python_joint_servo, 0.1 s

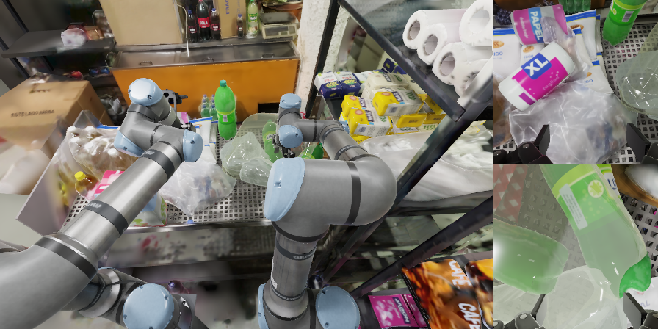R joints 86 -73 98 -116 -89 61, 592 -157 141, 2 1 -100, -91 -42 -2, 87. L joints 72 -100 108 -123 -82 -17, 544 250 323, 42 0 -91, 0 -100 0, 87. Camera -120 -25 940, 65 2 -76, 1 -100 -2
right.servo_j([1.502, -1.274, 1.711, -2.021, -1.561, 1.058])
right.gripper.move(0.087)
left.servo_j([1.254, -1.737, 1.890, -2.139, -1.435, -0.297])
left.gripper.move(0.087)

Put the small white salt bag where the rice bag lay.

right.servo_j([1.555, -1.441, 2.002, -2.136, -1.569, 0.962])
right.gripper.move(0.088)
left.gripper.move(0.088)
